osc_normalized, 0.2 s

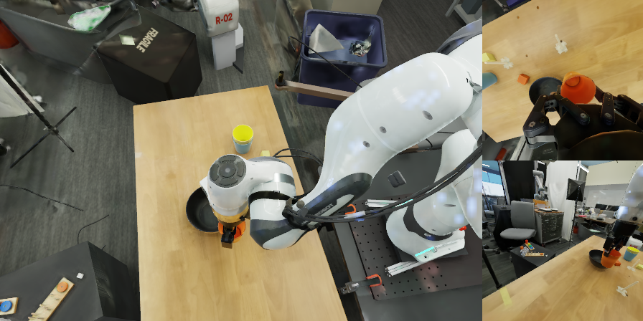R 540 -48 170, 0 0 -100, 27 96 0, 78. Camera 546 222 1006, -6 -50 -86, -99 11 0

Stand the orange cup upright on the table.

[0.032, 0.136, -0.032, -0.008, 0.001, 0.029, 0.14]
